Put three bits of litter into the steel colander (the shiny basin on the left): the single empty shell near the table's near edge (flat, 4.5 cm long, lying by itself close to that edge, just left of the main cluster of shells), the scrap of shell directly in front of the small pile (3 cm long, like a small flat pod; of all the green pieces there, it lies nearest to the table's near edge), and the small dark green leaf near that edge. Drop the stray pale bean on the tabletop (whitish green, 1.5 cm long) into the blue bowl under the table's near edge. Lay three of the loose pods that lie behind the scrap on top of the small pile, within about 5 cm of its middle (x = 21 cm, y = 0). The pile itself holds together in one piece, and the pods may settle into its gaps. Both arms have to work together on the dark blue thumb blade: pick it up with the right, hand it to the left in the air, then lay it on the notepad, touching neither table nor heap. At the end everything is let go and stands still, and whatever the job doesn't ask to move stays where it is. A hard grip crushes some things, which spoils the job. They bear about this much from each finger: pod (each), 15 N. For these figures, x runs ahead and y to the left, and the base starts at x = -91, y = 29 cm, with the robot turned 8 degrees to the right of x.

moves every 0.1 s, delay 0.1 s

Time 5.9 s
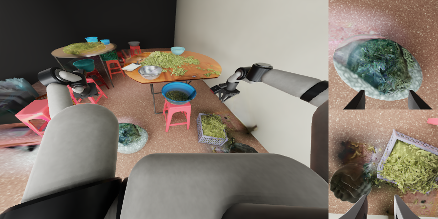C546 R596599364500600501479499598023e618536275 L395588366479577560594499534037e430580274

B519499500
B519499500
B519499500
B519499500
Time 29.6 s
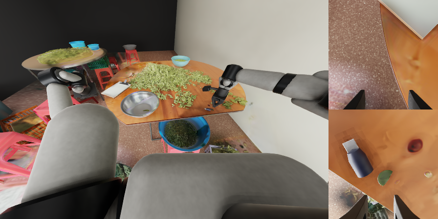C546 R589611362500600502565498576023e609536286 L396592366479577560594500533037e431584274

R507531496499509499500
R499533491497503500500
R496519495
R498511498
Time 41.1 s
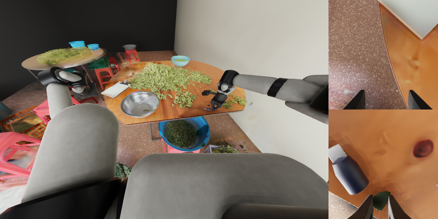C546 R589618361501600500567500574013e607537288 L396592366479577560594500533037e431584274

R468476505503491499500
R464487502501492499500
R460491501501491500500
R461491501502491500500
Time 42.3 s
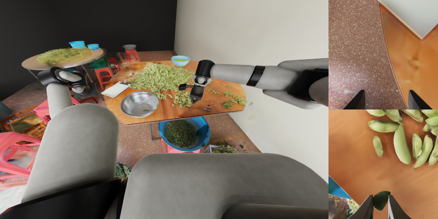C546 R550606363501600508540493591013e595533297 L396592366479577560594500533037e431584274

R461489501502492500500e478487510
R463488504503491499500
R462488505503491499500
R461490503503491500500
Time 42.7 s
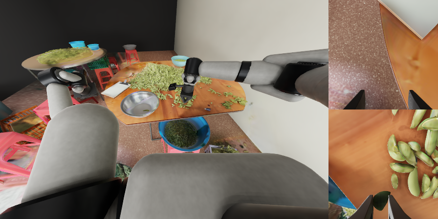C546 R535603362501600509530491595013e587531301 L396592366479577560594500533037e431584274

R461490502502491500500
R462491502502491499500
R462490503502491499500
R460490502502491500500
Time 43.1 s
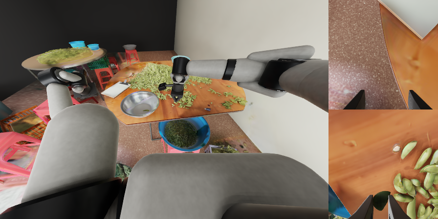C546 R521602362500599511520489597013e578530304 L396592366479577560594500533037e431584274

R461491502502491500500
R462492502502491499500
R462493503502491499500e469490503
R460493503502491499500
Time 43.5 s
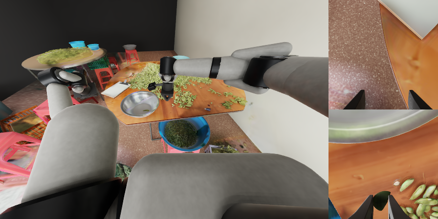C546 R507600363499599513509487599013e568529307 L396592366479577560594500533037e431584274

R460493503502491500500
R460493502502491500500
R462496502502491499500
R462498503502491499500
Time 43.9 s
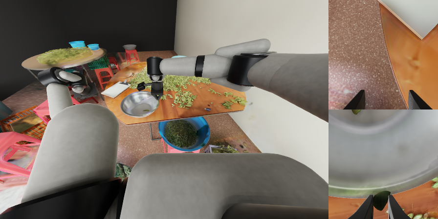C546 R492599364498599515499485599013e556528307 L396592366479577560594500533037e431584274

R462504502502491499500
R463509501502491499500
R467516500501494499500
R470523499499497500500
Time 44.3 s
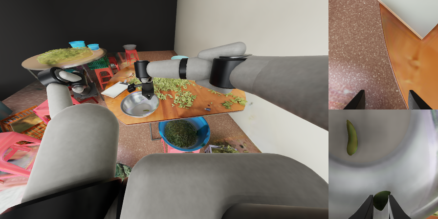C546 R478601366497598518489482598013e544530307 L396592366479577560594500533037e431584274

R476527498
R479529498
R485526498
R491521499
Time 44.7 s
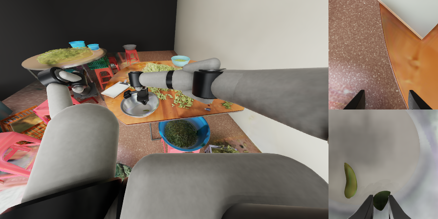C546 R470613366497599517488483598013e534537305 L396592366479577560594500533037e431584274

R496510500501498499514
R499501501501499499509
R498496501
R498496502
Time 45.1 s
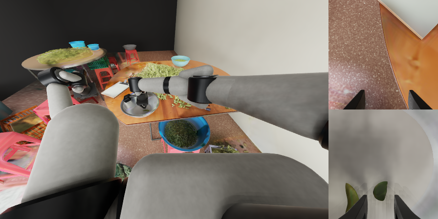C546 R469618365497599516487484598023e531540304 L396592366479577560594500533037e431584274

R499496502
R500496502
R504484502500500500500
R507472501499502500500
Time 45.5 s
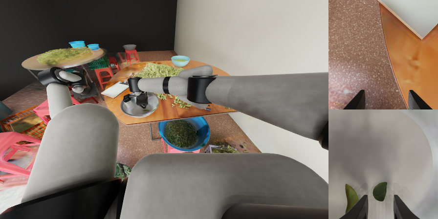C546 R469617365497599516487483598022e532539304 L396592366479577560594500533037e431584274

R514465501499504500500
R519466502499505500500
R525471502498505499495
R529474502498505499495
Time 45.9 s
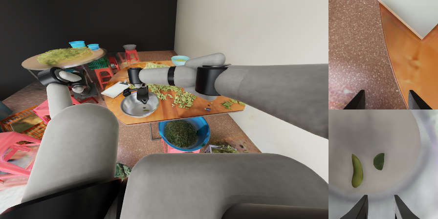C546 R473606365498599515490485598021e537533306 L396592366479577560594500533037e431584274

R533479501498505500500
R535484500498506500500
R538490500498506500500
R538494500498505500500
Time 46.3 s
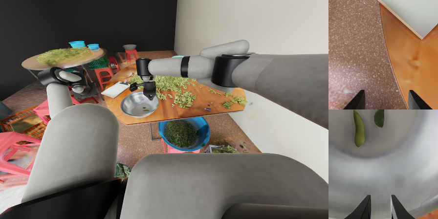C546 R485600365499599512496488599017e548528307 L396592366479577560594500533037e431584274

R539497500498505500500
R540498501499506499500
R539499501499505499500
R537499501498505500500e530500498
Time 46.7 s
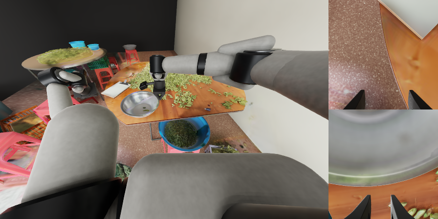C546 R498599364499600510502490600017e560526307 L396592366479577560594500533037e431584274

R538500500498505500500e530500497
R539500500498505500500
R539502499498505500500
R537502500498505500500
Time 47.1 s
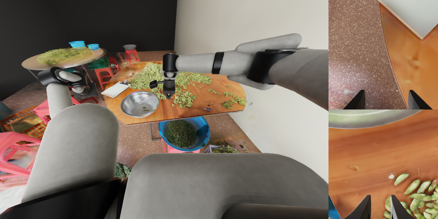C546 R512598365500600508507492599017e570525305 L396592366479577560594500533037e431584274

R536502500498504500500
R536502499497504500500
R536502499497504500500
R536502499497504500500
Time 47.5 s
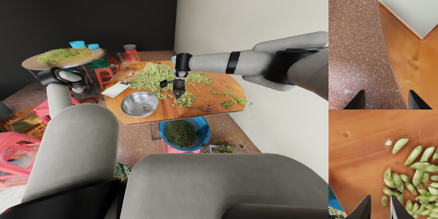C546 R526599366500600506513494599017e579524302 L396592366479577560594500533037e431584274

R536503498497504500500
R535503498497504500500
R522502498498502500500
R515508497498501501500
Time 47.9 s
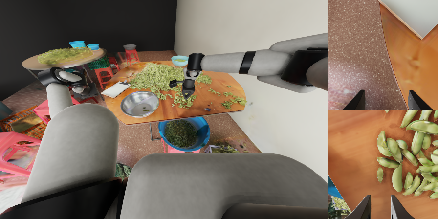C546 R540600367501600504519496598017e586523299 L396592366479577560594500533037e431584274

R512513497498501501500
R512516497
R511510499
R505508499
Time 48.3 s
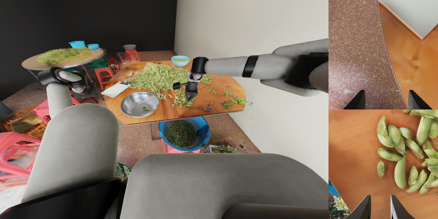C546 R544604366500600502519498598017e588525298 L396592366479577560594500533037e431584274

R502509500
R501510499
R501510499
R502508500
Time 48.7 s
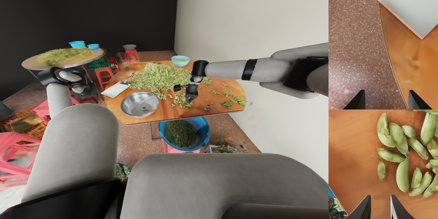C546 R545607365500600502519498598017e589527299 L396592366479577560594500533037e431584274

R502508501
R501508500
R500506500
R500503500
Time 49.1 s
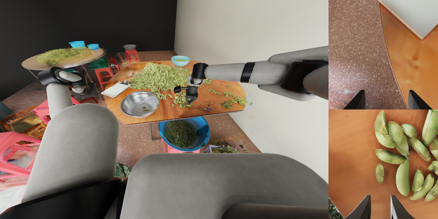C546 R545610366500600502520498598017e589529299 L396592366479577560594500533037e431584274

hold
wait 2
R500509500
R499516500
R498519498499499500500
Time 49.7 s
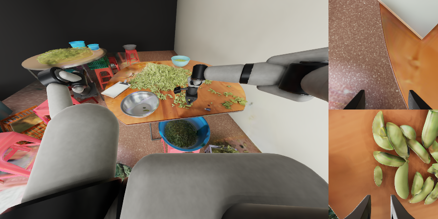C546 R546613366500600503520498598017e589530299 L396592366479577560594500533037e431584274

R498514499
R499510500
R500508500
R500508500
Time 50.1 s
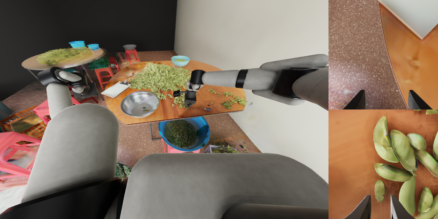C546 R545618366500600502519498598017e588533300 L396592366479577560594500533037e431584274

R500507500
R499505500
R499505500
R500505500
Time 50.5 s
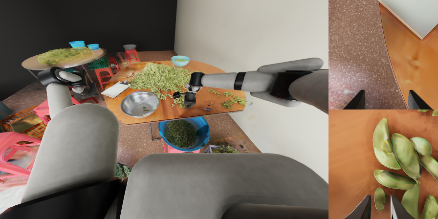C546 R545621366500600502519498598017e588535301 L396592366479577560594500533037e431584274

R500504499500499500495
R500502499500499500495
R500502500500499500493
R500501499501500500495
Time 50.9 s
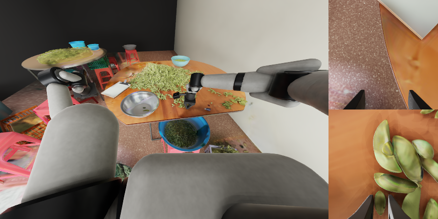C546 R545622366500600502518498598012e588535301 L396592366479577560594500533037e431584274

R501501499500500500495
R501501500500500500495
R501501499500500500495
R501501499500500500495
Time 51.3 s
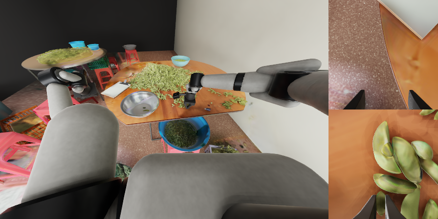C546 R545622366500600502518498598008e588535301 L396592366479577560594500533037e431584274

R500501499500500500495
R500501499500500500506
hold
hold
hold
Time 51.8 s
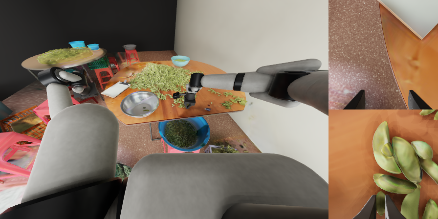C546 R545622366500600502518498598008e588535301 L396592366479577560594500533037e431584274

R500484499501498500500
R499467499502496500500
R490462499502495500500
R481461504503496500500
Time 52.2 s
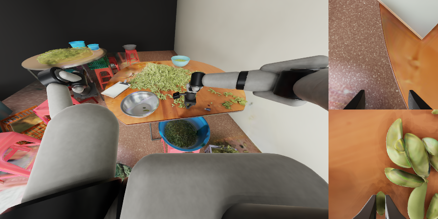C546 R545617365500600503515497599008e589533300 L396592366479577560594500533037e431584274

R471473500502496500500
R464481497501496500500
R460484496501495501500
R462485496501495501500
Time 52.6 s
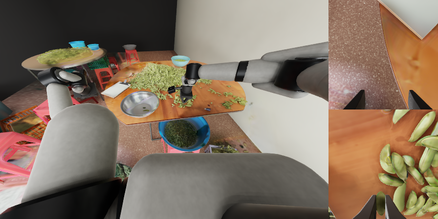C546 R535608366501600507509493599008e585528301 L396592366479577560594500533037e431584274

R463485497501496501500
R463484498502496500500
R463485498502496500500
R465487499502497500500
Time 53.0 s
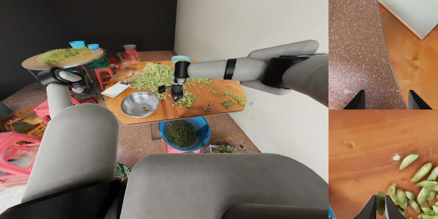C546 R520605364499600509502491600008e578528304 L396592366479577560594500533037e431584274

R466487499502497500500
R464488498502496500500
R463489499502496500500
R464490499502496500500
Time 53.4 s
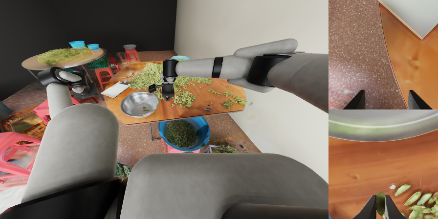C546 R507602364499599512497488599008e569528306 L396592366479577560594500533037e431584274

R464491498501496500500
R463492498501497500500
R463495498502497500500
R463498496502496500500
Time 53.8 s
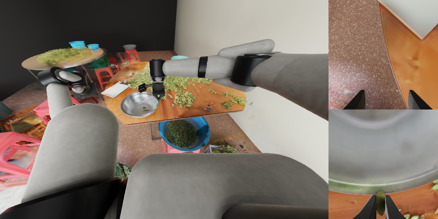C546 R493600364498599514492485599008e558528307 L396592366479577560594500533037e431584274

R465505496501496500500
R466510498501496500500
R469518497
R472522496
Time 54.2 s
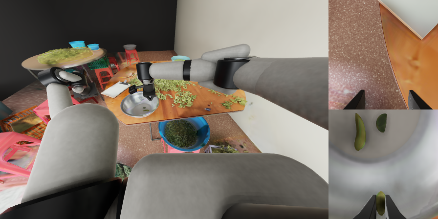C546 R480602364497598518487482598008e547531307 L396592366479577560594500533037e431584274

R477528495
R481530496
R487526496
R492521497
